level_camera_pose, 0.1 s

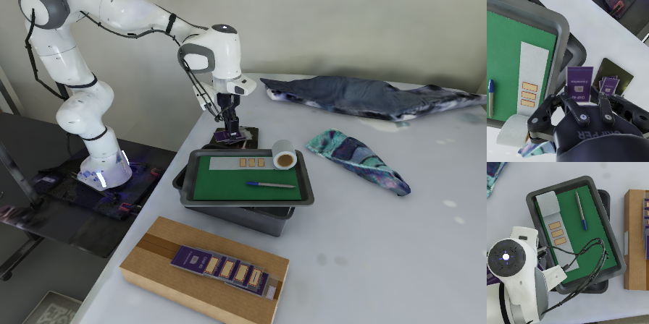R -43 554 831, 1 100 -1, -29 1 96, 56. Camera 714, 0 64 77, 100 0 0
R489639458501600499471501596056

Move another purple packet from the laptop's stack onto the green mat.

R488637449499600500473500596040
